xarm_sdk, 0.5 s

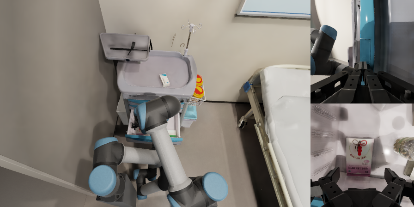R 497 152 -282, 0 0 -100, 14 -99 0, 85. L 375 30 -304, 82 0 58, 58 -1 -82, 1. Camera -119 31 1008, 57 0 -82, 4 -100 3
right.set_servo_cartesian([496.8, 152.0, -282.0, -179.9, -0.2, 8.3])
right.set_gripper_position(847)
left.set_servo_cartesian([374.6, 30.0, -303.5, -54.8, -0.3, -90.3])
left.set_gripper_position(14)

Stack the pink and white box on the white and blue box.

right.set_servo_cartesian([497.1, 154.8, -306.2, -180.4, -0.3, 7.7])
right.set_gripper_position(848)
left.set_servo_cartesian([374.6, 30.1, -303.6, -54.8, -0.3, -90.2])
left.set_gripper_position(1)
